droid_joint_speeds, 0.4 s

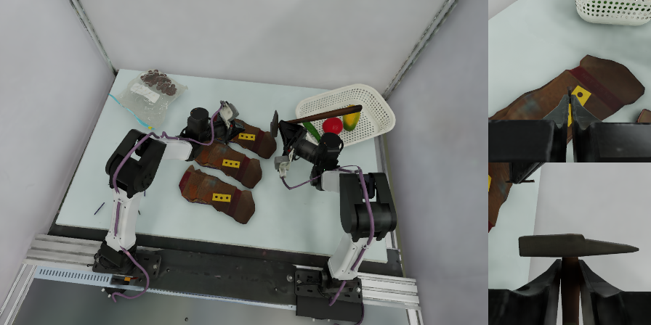R joints 8 110 48 54 -52 -95, 461 -127 170, 49 87 -8, 6 6 100, 20. L joints -22 128 72 43 33 8, 498 10 86, 55 -81 -20, -83 -56 0, 2. Camera -91 -43 955, 46 3 -89, 10 -99 2

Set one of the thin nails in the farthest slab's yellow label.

[-0.01, 0.00, 0.00, 0.00, 0.00, -0.01, 1.00, -0.08, 0.14, 0.09, 0.02, -0.03, 0.00, 1.00]
